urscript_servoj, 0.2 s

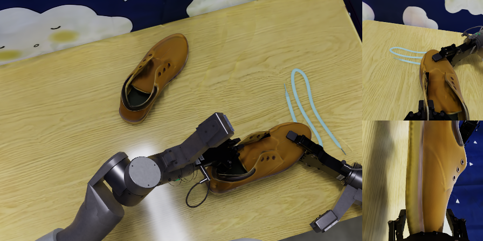R joints -50 36 21 -99 -80 -45 -42, 280 -288 81, 75 66 -7, 8 2 100, 70. L joints -26 21 58 -116 -28 51 -18, 295 -166 133, 13 -85 -52, -98 -19 7, 7. Camera 104 12 1051, 29 -8 -95, -27 -96 0
servoj([-0.8790, 0.6327, 0.3652, -1.7239, -1.4032, -0.7768, -0.7277]) # right
rq_move(2) # right
servoj([-0.4539, 0.3633, 1.0079, -2.0214, -0.4841, 0.8877, -0.3155]) # left
rq_move(230) # left

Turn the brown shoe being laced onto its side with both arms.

servoj([-0.8737, 0.6271, 0.3614, -1.7255, -1.3942, -0.7752, -0.7207]) # right
rq_move(152) # right
servoj([-0.4535, 0.3638, 1.0081, -2.0213, -0.4837, 0.8868, -0.3154]) # left
rq_move(255) # left
